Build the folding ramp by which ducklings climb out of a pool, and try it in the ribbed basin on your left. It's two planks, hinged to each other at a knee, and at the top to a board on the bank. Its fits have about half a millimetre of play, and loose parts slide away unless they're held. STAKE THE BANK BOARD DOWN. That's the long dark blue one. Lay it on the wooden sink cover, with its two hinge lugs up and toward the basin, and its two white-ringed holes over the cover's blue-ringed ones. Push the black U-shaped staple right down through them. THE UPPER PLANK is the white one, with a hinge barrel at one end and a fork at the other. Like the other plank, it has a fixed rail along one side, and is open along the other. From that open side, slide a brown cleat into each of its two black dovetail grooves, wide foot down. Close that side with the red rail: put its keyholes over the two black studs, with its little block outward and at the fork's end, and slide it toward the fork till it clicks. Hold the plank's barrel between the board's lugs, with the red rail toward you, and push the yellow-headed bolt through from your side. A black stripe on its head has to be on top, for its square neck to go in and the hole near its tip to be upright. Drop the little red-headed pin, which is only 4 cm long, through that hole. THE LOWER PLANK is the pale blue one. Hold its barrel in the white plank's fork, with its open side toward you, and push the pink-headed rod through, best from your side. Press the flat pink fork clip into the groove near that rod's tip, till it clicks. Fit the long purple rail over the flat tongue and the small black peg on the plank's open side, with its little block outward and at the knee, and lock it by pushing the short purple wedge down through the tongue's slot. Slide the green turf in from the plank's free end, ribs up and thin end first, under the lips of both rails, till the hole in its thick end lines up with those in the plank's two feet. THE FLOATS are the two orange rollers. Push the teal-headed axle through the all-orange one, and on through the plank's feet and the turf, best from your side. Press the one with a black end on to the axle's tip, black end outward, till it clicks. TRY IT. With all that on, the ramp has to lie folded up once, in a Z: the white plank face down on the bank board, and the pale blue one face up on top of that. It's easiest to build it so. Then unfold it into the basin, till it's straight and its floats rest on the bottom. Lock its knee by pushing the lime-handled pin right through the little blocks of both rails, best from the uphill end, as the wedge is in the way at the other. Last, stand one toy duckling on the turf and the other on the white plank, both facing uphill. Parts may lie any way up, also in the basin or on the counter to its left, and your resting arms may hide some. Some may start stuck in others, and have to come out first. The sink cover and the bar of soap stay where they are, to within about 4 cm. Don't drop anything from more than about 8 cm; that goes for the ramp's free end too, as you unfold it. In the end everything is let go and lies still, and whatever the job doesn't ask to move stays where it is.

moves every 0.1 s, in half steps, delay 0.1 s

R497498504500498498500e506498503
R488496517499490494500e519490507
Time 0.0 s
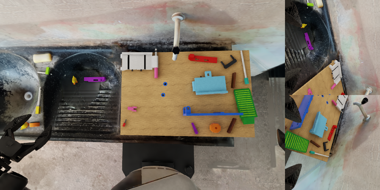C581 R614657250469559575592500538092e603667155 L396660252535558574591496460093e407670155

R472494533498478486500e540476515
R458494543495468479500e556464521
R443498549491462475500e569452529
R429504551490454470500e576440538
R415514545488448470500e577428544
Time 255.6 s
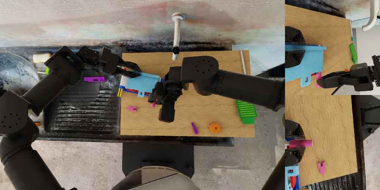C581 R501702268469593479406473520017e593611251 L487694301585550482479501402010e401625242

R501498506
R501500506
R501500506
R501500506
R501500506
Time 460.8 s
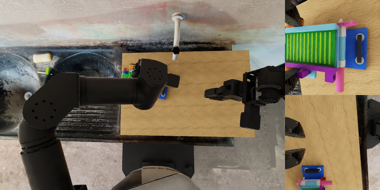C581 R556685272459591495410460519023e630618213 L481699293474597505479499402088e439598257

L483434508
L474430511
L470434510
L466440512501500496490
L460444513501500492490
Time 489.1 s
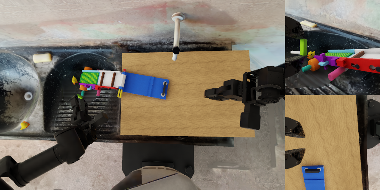C581 R556685272459591495410460519023e630618213 L405716280466544583535588468038e377639188

L616496521522502487490e558600502
L610486521522502489490e560588506
L601482517517500490490e559574510
L589478516515500492490e553560513
L573476514513502494490e545546512
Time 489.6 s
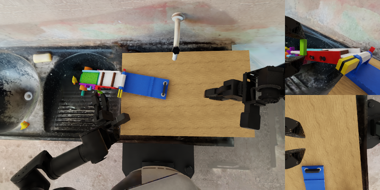C581 R556685272459591495410460519023e630618213 L432712285470529591542589485038e390661189

L553484509509502495490e533530506
L532490504504500497490e520518505
L512498500e508508503
L502500500
L500502500
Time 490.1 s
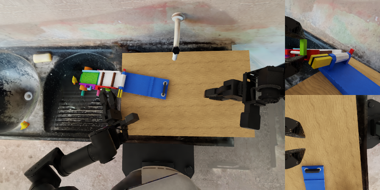C581 R556685272459591495410460519023e630618213 L441709287472525593545589490038e396667190

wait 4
L498502500500502498490
L496502501
L492502501
L496502501502502498490
L496502501
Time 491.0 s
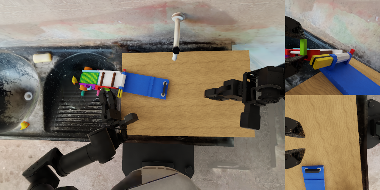C581 R556685272459591495410460519023e630618213 L440709287473525593546588490038e395667190

L494504499
L496504499e498498488
L496504501e498498488
L496504499501500496490
L494502501
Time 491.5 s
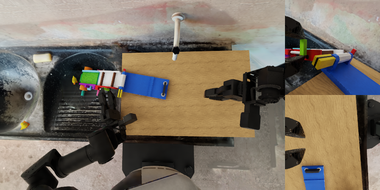C581 R556685272459591495410460519024e630618213 L440710287474524593547588490038e394666189

L492502501
L494500503
L496500503
L494502501
L494502501
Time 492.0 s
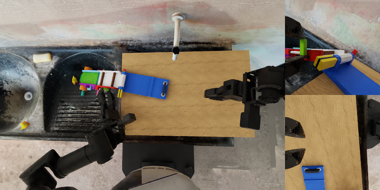C581 R556685272459591495410460519024e630618213 L438710288474524593547588490038e394665189

L494502501
L496500503
L494502503
L494502503
L494502501
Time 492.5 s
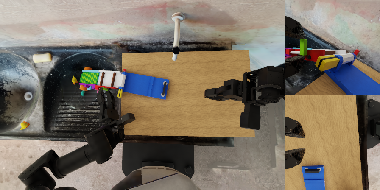C581 R556685272459591495410460519024e630618213 L437711288474524593547588490038e393664189

L494502501
L494502501
L494502501
L494502501
L492504501
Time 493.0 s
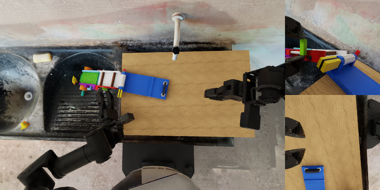C581 R556685272459591495410460519024e630618213 L437711288474524593547588491038e392664189

L492504501
L492504501
L494504501
L494504501
L494502499
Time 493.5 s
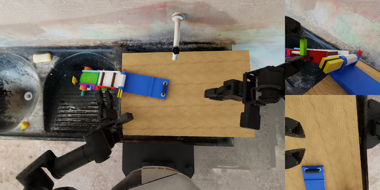C581 R556685272459591495410460519024e630618213 L435712288474524593547588491038e392663188

L494502499
L494504501
L494504501
L494504501
L494502501
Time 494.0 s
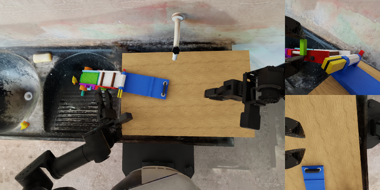C581 R556685272459591495410460519024e630618213 L434712289474524593547588491038e391663188

L494502501
L494502501
L494504501
L494504501
L494502501
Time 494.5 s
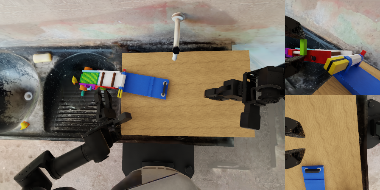C581 R556685272459591495410460519024e630618213 L433713289473524593547588491038e391662188

L494502499
L494502501
L494504501
L494504501
L494502501
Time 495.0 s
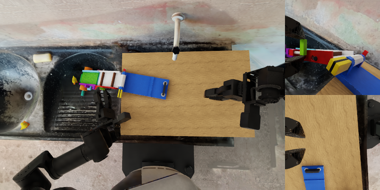C581 R556685272459591495410460519024e630618213 L432713289473524593547588491038e390662188

L494502501
L494502501
L494502501
L494502501
L494504501
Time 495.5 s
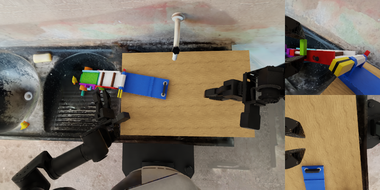C581 R556685272459591495410460519024e630618213 L431714289474524593547588491038e390661188

L494504501
L494502501
L496502499
L494504499
L494504501
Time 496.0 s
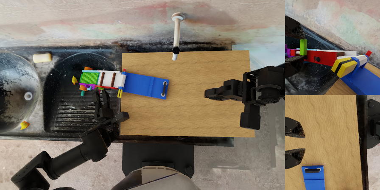C581 R556685272459591495410460519024e630618213 L430714289474524593547588491038e389660188

L494504501
L494504501
L494504501
L496504499
L496502499
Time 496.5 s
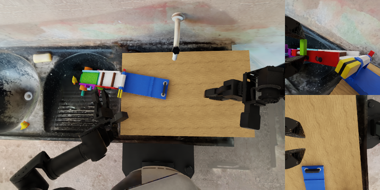C581 R556685272459591495410460519024e630618213 L429715290473524593547588491038e389660188

L494504499
L494504501
L494504501
L494504501
L496504501
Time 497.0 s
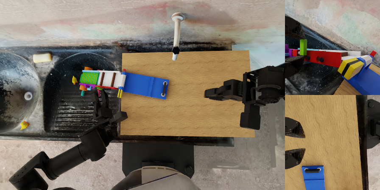C581 R556685272459591495410460519024e630618213 L428716290473524593547588491038e388659188

L496504499
L496502499
L494502501
L494504501
L494504501
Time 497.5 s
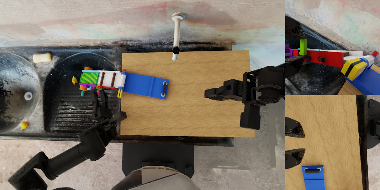C581 R556685272459591495410460519024e630618213 L427716290473524593547588491038e388659188

L496502501
L496502499
hold
hold
hold
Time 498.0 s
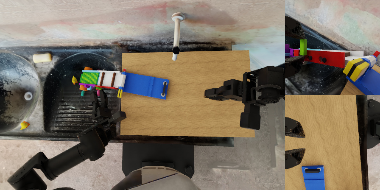C581 R556685272459591495410460519024e630618213 L427716290474524593547588491038e388659188

L498502500500502500514
L498500500500502500509
L498500500500500500507
hold
hold
hold
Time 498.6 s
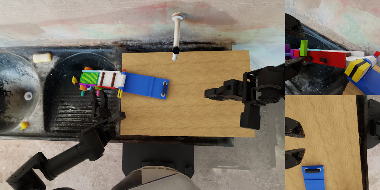C581 R556685272459591495410460519024e630618213 L426717290474524594547588490046e387658187

hold
L505496491
L509492479
L510490473
L508490473
L506492485
L500464488500500500492
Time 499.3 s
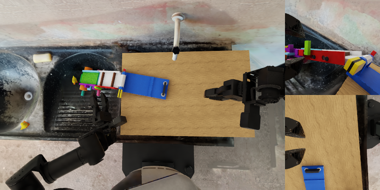C581 R556685272459591495410460519024e630618213 L428715285474524593547588490046e386656186

L494432487500500500492
L476416497502500500494
L457418502
L445418505
L443420505
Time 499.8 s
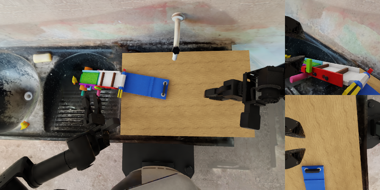C581 R556685272459591495410460519024e630618213 L422700282473526593548587489039e379645186

L465450505
L489478505
L502498500
L502496500
L502496500
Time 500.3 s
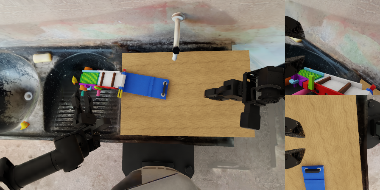C581 R556685272459591495410460519024e630618213 L416692283473525593547588490039e374631188

L502496502
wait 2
L496500501e500498500
L479508503499500504500e498490500
L455522506496500512500e496478503
L430532509496500516500e493466507
L410536510495502522500e492454511
L393538512492506527500e492446515
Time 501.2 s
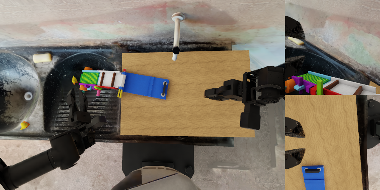C581 R556685272459591495410460519024e630618213 L406696285473523593541591489039e373626189

L385534519492510529500e495438524
L380528523490516533500e498434532
L385522529487524537500e504430547
L394514539485532538500e511432558
L410514543479538540500e517438567
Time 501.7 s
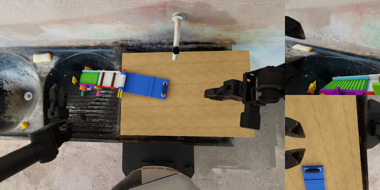C581 R556685272459591495410460519024e630618213 L377703293484525595509597476039e374609199

L429514547474544541500e526444578
L449518550468550540500e535456587
L469528548462554541500e544468593
L488536545460556541500e552482596
L505548537456558541500e558496596
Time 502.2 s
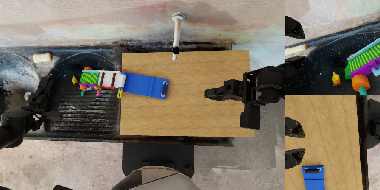C581 R556685272459591495410460519024e630618213 L368710304514553584461581456039e383599220

L512556528452556542500e564510593
L519558521452554542500e569520588
L524556515454552540500e570530580
L525556509457548539500e571540570
L526552505461542537500e569544561
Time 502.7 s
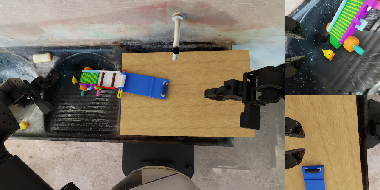C581 R556685272459591495410460519024e630618213 L373723307521586547420543458039e397602239

L526544505465538534500e566546551
L524536503470534530500e559546540
L522530505476528527500e552540531
L520524505481522522500e542534522
L516516504488516515500e530526514
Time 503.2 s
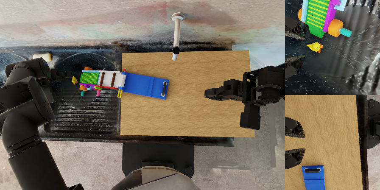C581 R556685272459591495410460519024e630618213 L378733307505599516403508477039e412612250

L509510505495510509500e517514508
L500504500497504506500e508506503
hold
hold
hold
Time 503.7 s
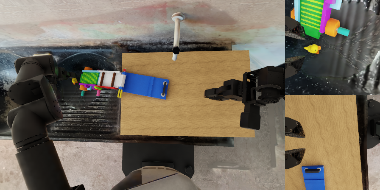C581 R556685272459591495410460519024e630618213 L380735307500599511401502483039e416616252

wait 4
L500512498
L499524496
L501530496502502502500
L500530498
L505520495
L502522498
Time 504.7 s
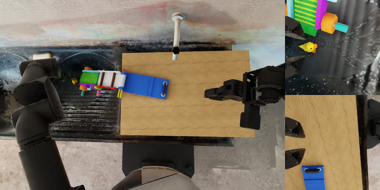C581 R556685272459591495410460519024e630618213 L380741306498599512401500484039e416620252

L502526502504500501500
L502526498
L500524498
L498524502
L500516500
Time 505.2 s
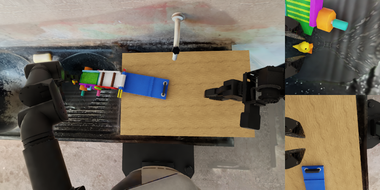C581 R556685272459591495410460519024e630618213 L380747307498599513401500484039e416624251

L500506500
L502500502500500498461
L502500500500500500461
L500500498500500500472
L500500500500500500475
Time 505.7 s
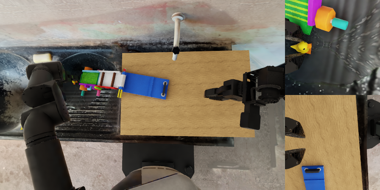C581 R556685272459591495410460519024e630618213 L380748307498599513401500484026e416626251

L500500500500500500475
L500500500500500500475
L500488500
L500478500
L497456504
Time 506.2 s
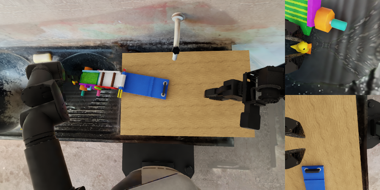C581 R556685272459591495410460519024e630618213 L380746306498599513401500484026e416622251

L496440501
L497428504
L497428504
L499456506
L499484504
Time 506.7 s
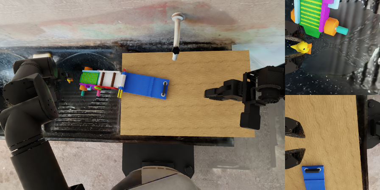C581 R556685272459591495410460519024e630618213 L380731307498599514401500484026e416610252

hold
hold
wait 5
L500500500500498500490e498500500
L498500502502490498490e494500497
L497502504504482497490e491502495
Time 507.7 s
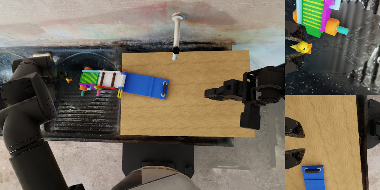C581 R556685272459591495410460519024e630618213 L380731307498599513402500481026e415608252

L490502503504474499490e485502494
L492502501504466497490e481502491
L494502499505460495490e477502489
L497502496501456492490e474504486
L501502490499452490490e472506484
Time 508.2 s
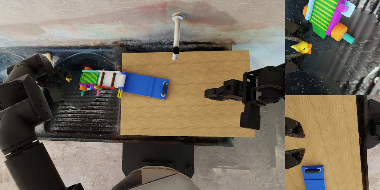C581 R556685272459591495410460519024e630618213 L378732307496599515411503455026e412608250

L507500493498450486490e472504484
L516496488494450481490e470504482
L520492488494452481490e470502482
L530488490493452477490e470500480
L539480493491456473490e470502480
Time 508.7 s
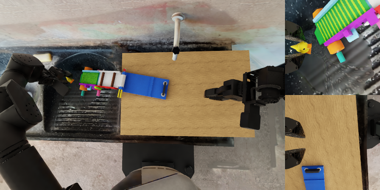C581 R556685272459591495410460519024e630618213 L383731303506599510446512417026e404609245

L541472497492460471490e470504480
L540464503492464469490e472504480
L539460507494470469490e474506480
L533458510496474471490e476504481
L531456510496478471490e480502483
